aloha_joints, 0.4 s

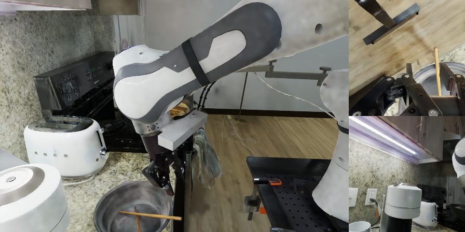R joints 72 46 -74 -120 49 104 4, 480 63 104, -29 10 -95, 56 82 -9, 44. Camera 462 489 491, 4 -91 -41, -100 -5 0
[1.259, 0.808, -1.297, -2.098, 0.853, 1.813, 0.077, 0.50]

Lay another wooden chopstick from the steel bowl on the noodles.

[1.230, 0.810, -1.185, -2.098, 0.918, 1.903, -0.091, 0.50]
